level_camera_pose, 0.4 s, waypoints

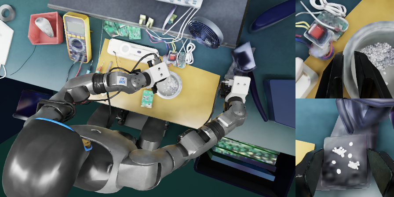R 225 845 42, 9 72 69, 99 -2 -12, 54. L -20 805 70, 63 74 24, 36 0 -93, 12. Camera 865, -11 99 -3, 99 11 0
R556711260509572569599498488054 L495701268563574524536500407012

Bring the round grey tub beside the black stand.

R557711260510572568599498488048 L497701267565572524534500406006
